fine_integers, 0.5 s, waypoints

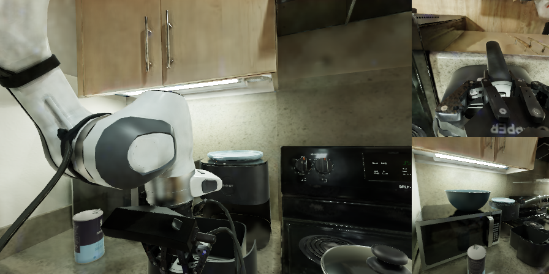R 330 -80 118, 13 1 -99, -6 100 1, 34. Camera 10 -272 391, 92 38 -1, 38 -92 -2
32963,-7989,11820,-906,30072,162,3400

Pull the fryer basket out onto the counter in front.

32562,-8010,12120,-757,30019,-44,1352
